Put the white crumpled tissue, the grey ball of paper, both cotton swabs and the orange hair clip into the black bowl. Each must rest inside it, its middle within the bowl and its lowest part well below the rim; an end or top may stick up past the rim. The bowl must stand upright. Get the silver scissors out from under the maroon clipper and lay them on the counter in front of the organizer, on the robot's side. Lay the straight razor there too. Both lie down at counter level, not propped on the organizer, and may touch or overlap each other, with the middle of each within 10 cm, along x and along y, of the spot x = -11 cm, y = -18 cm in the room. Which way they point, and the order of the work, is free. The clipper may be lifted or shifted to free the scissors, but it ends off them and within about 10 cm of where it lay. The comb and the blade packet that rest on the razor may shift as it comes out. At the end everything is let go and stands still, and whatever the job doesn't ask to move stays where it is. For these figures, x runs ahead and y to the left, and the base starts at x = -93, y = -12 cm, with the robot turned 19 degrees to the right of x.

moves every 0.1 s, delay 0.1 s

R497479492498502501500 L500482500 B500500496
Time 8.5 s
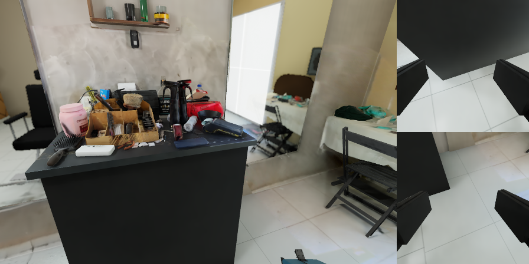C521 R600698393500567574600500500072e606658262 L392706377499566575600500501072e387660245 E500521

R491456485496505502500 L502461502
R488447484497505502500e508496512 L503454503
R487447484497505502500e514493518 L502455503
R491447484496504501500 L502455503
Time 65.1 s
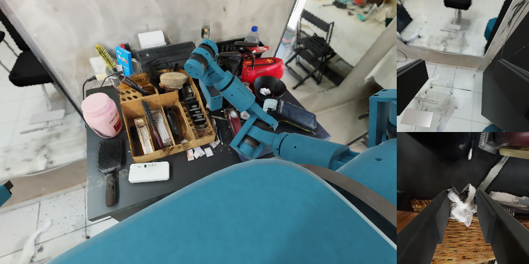C554 R516652393510598519533515407028e556625345 L339655301463564567587499549072e326601188 E470554

R506481473501485506500
R507479469501483507500
R506479469501483507500
R504489483501490504500
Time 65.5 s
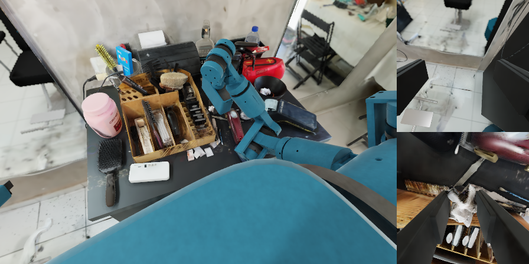C554 R518644381498598522550520416028e559629342 L339655301463564567587499549072e326601188 E470554

R501497496
hold
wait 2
R501500500499501500500e503499501
R504502497497503502500e511500504
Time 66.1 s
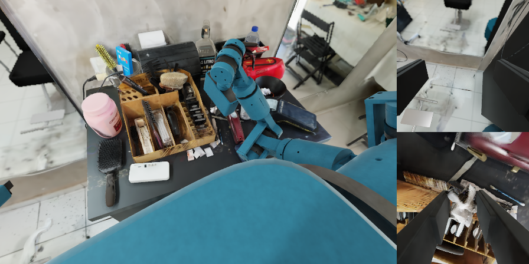C554 R519643378495598522554521419028e561630342 L339655301463564567587499549072e326601188 E470554

R509503494496504505500e522501507
R514503490495506506500e532500509
R517502486493507505500e536499510
R519502483493506504500e536498509
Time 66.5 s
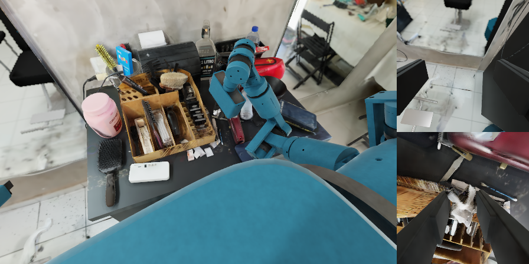C554 R523644375489598515547519413028e570630344 L339655301463564567587500549072e326601188 E470554

R519501483493506503500e534497507
R517501484494505502500e528497505
R511500490496503501500e518498503
R505500496e507499501
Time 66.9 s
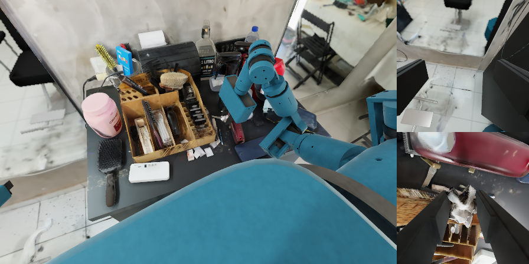C554 R530644368485599507539512409028e582629347 L339655301463564567587500549072e326601188 E470554

hold
hold
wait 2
R502500503500499500500e504498501
R509501510501497499500e513495505
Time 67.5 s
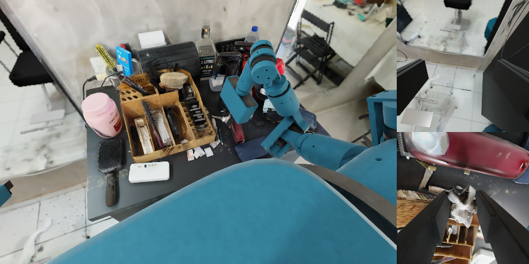C554 R530645367485599506539511409028e585628347 L339655301463564567587500549072e326601188 E470554

R519502518501494497500e525490509
R530502525501492496500e536484512
R539501531502491495500e546479513
R547499535502491495500e553473512
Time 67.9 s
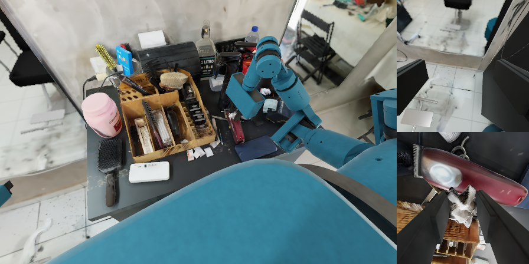C554 R540646375489599506549511413028e596624350 L339655301463564567587500549072e326601188 E470554

R555497538501491496500e557469509
R560494538501492496500e558466504
R562490535501493497500e557463500
R563487532502494498500e555463495
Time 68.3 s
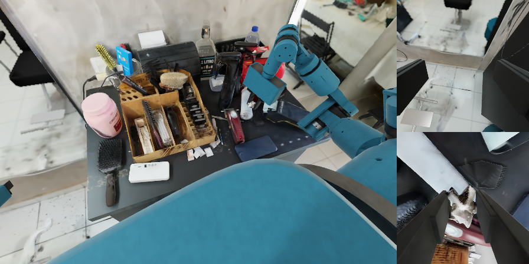C554 R562645390493600506562509422028e619611353 L339655301463564567587500549072e326601188 E470554

R561486529502495498500e550464491
R556485524502496499500e543467489
R547486518502497500500e535473488
R536489512502499500500e526479490
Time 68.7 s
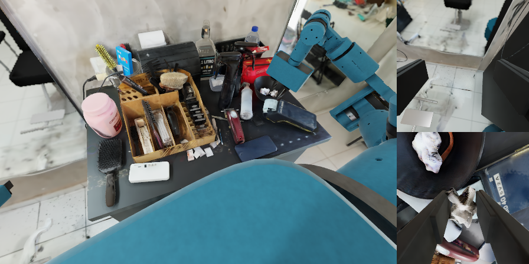C554 R586639401494599508569510428028e638598350 L339655301463564567587500549072e326601188 E470554

R521492507e515487493
R509496503e505495498
R502499501
hold
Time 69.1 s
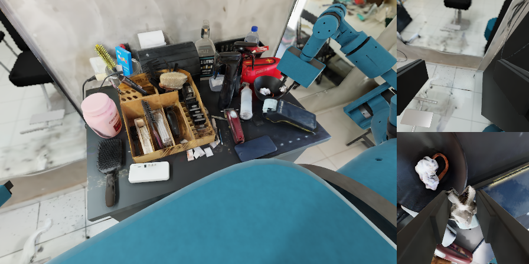C554 R593636404494599510569511429028e644593348 L339655301463564567587500549072e326601188 E470554

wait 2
R499501505
R498503511
R497504513
R497504513
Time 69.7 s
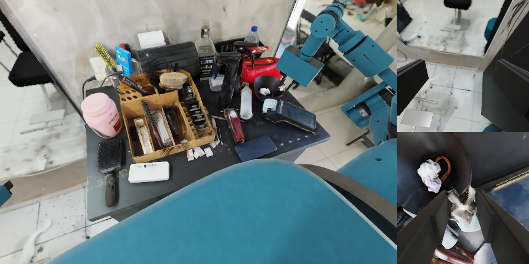C554 R593637407494599509569511429028e643593349 L339655301463564567587500549072e326601188 E470554

R497504513
R498503512
R497503512
R497504513
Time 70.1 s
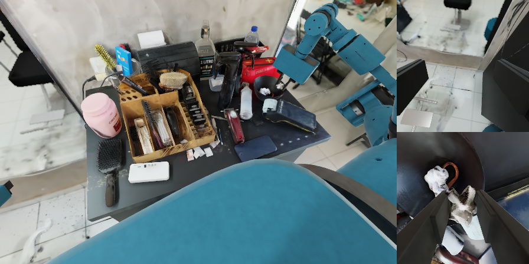C554 R592639412494599509569511429028e639593351 L339655301463564567587500549072e326601188 E470554

R497504513
R498504513
R497503514
R498503512e488506506
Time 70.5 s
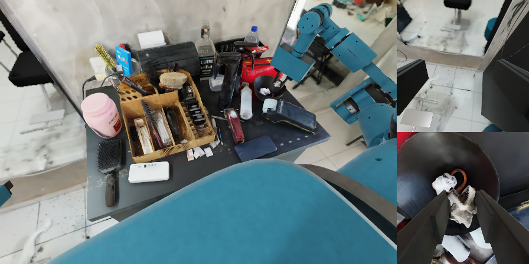C554 R592641418494599509569511429028e636594354 L339655301463564567587500549072e326601188 E470554

R498507508e490508503
R497512506
R499513505
R499513505
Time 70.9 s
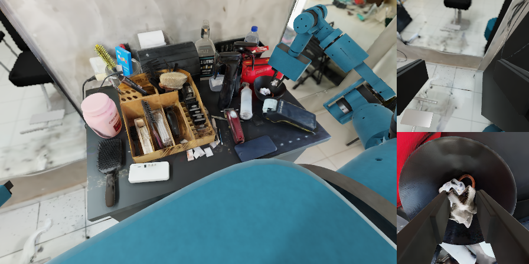C554 R591644422493599510569512429028e632596355 L339655301463564567587500549072e326601188 E470554

R499510504
R499510504
R499512505
R499513505
